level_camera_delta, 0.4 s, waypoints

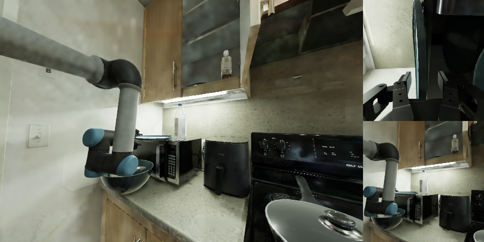R -263 82 734, 35 13 93, -5 99 -12, 44. Camera 370, 0 -6 100, 100 -1 0

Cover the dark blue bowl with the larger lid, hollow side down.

R500493501500500500457
